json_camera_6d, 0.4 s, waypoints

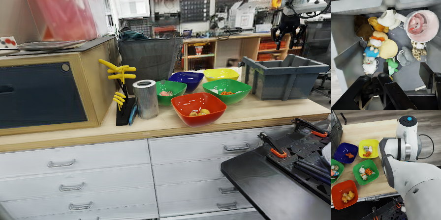R 569 -300 805, 14 86 49, -98 3 22, 50. Camera 398, -7 -88 -47
{"arm": {"position": [0.569, -0.300, 0.805], "rotation": [-0.172, 0.507, -0.845, -0.975, 0.032, 0.218], "gripper": 0.050}}

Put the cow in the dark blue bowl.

{"arm": {"position": [0.640, -0.171, 0.888], "rotation": [-0.307, 0.489, -0.816, -0.913, 0.093, 0.398], "gripper": 0.050}}
